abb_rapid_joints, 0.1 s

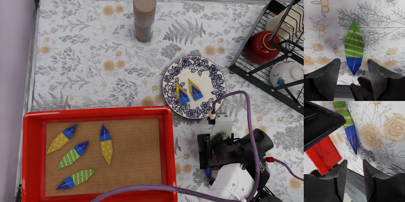R joints 60 70 16 12 4 94, 132 -28 32, 43 59 -68, -39 -56 -73, 30. L joints -55 117 88 -58 -6 -58, 210 -8 33, 11 3 -99, 7 -100 -2, 50. Camera 294 213 723, 13 -5 -99, 2 -100 5
T_ROB_R: MoveAbsJ [59.8,70.2,15.7,11.8,4.1,94.4], vmax, fine, tool0;
T_ROB_R: g_MoveTo 29.5;
T_ROB_L: MoveAbsJ [-55.0,117.2,87.6,-57.8,-6.1,-57.7], vmax, fine, tool0;
T_ROB_L: g_MoveTo 50.0;

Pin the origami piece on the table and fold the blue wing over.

T_ROB_R: MoveAbsJ [60.3,72.5,13.5,18.1,5.3,95.3], vmax, fine, tool0;
T_ROB_R: g_MoveTo 28.6;
T_ROB_L: MoveAbsJ [-48.3,122.8,97.7,-64.3,-0.6,-60.0], vmax, fine, tool0;
T_ROB_L: g_MoveTo 10.0;
